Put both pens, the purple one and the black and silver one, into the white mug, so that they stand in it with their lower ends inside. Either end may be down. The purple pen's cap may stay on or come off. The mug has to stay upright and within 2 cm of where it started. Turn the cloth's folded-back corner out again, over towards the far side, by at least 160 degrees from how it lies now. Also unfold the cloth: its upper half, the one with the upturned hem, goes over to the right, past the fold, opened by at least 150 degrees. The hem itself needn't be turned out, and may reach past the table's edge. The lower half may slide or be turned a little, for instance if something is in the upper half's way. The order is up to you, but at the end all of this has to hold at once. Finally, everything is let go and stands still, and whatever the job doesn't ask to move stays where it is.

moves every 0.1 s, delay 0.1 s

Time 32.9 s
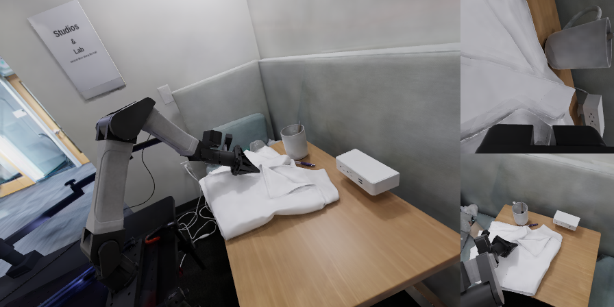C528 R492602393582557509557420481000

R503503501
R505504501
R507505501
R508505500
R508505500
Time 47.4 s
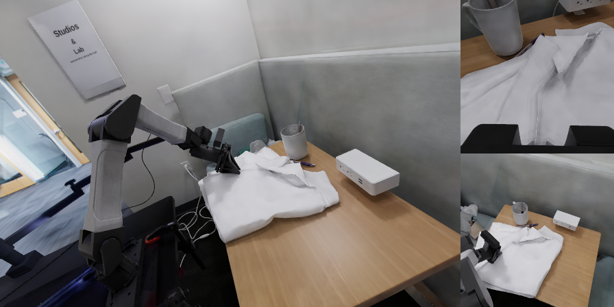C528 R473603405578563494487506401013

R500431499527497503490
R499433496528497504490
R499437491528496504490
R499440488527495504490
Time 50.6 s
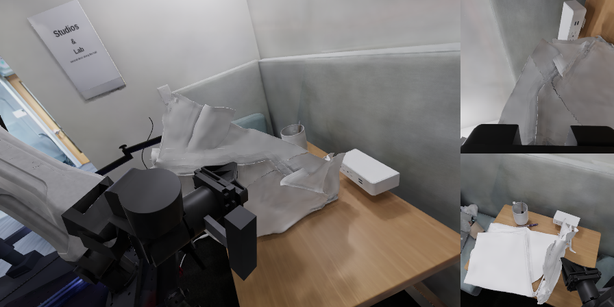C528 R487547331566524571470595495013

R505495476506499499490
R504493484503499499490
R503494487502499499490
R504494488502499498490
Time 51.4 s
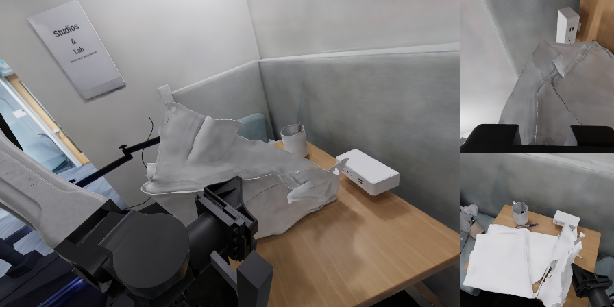C528 R489549321566520572467594503013

R505496489501501499490
R504497489
R504496492
R504495495
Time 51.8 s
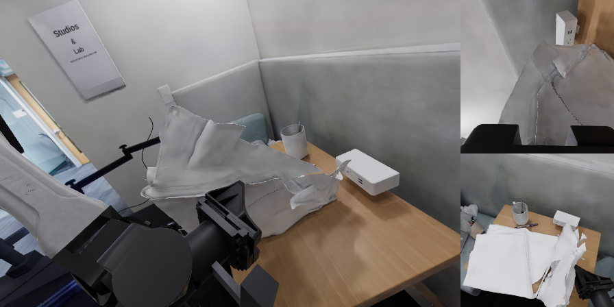C528 R489550318566520572466594505013

R503494497
R503494497
R503494497
R503494497
R503494497
R503494497
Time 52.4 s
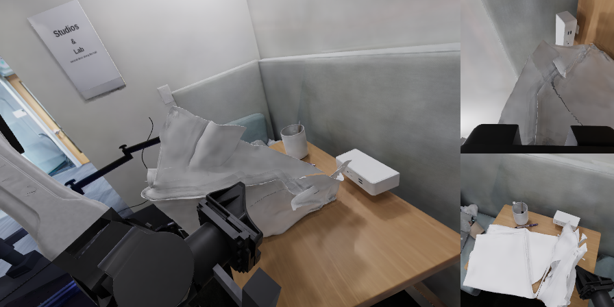C528 R490550318566520572466594505013

R502495498
R501496498
R500498499
hold
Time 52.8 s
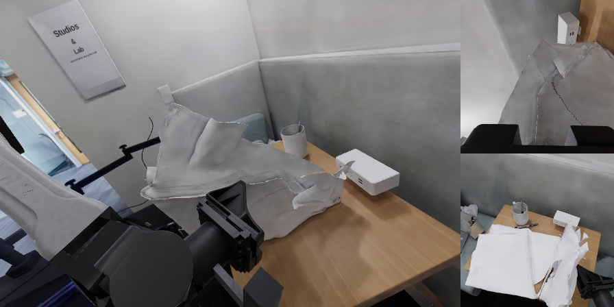C528 R490549317567519572467594505013

hold
hold
hold
R501504493500501501490
R503508485501502501490
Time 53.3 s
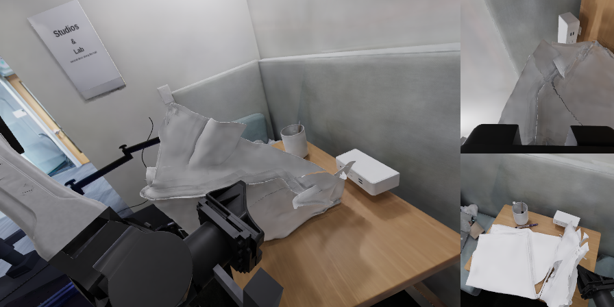C528 R490549317567519572467594505013

R505517475502504502490
R506523470503505503490
R506528468503505504490
R506531470504505505490
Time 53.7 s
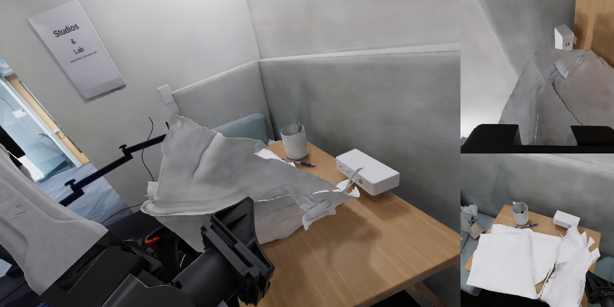C528 R492553308570519569465593510013

R504525479503503504490
R504526480504502504490
R505529479505502504490
R503525484505502504490
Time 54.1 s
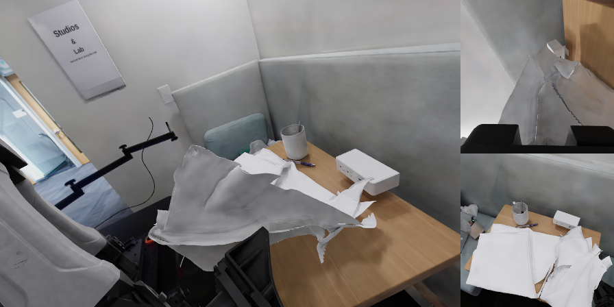C528 R495561299572519567462591515013

R502528484505502505490
R503530483506501504490
R503525487505501504490
R501527489505501504490
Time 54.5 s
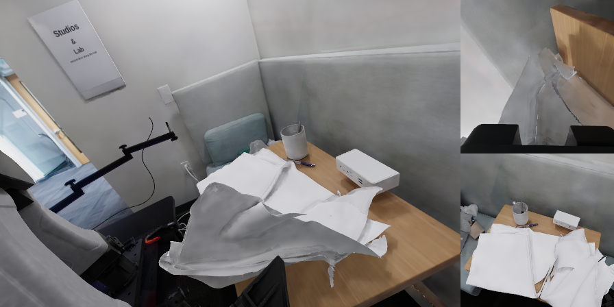C528 R496568293573519566459589521013

R501525490506501504490
R501522493505501504490
R499522494505501504490
R501520495504500503490
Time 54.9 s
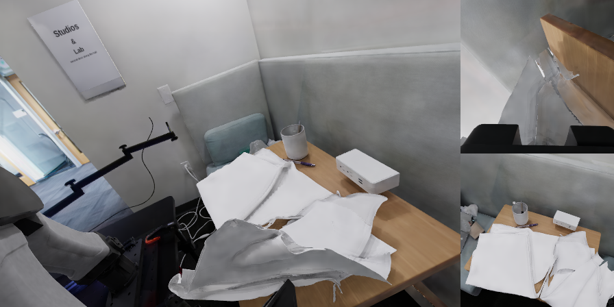C528 R497576288574518565456586526013

R501521495504500503490
R499515498503501503490
R498514499503501503490
R499513500503500503490
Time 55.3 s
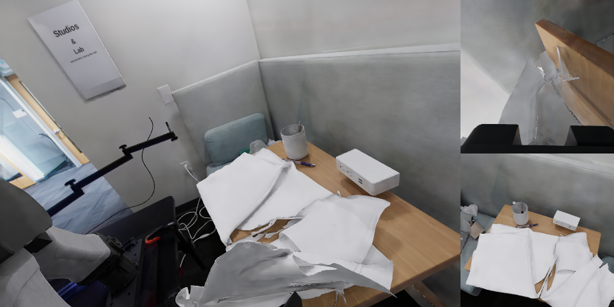C528 R498581286574517566455584529013

R499515499504500504490
R499514500503501504490
R498514500503501503490
R498514500503500503490
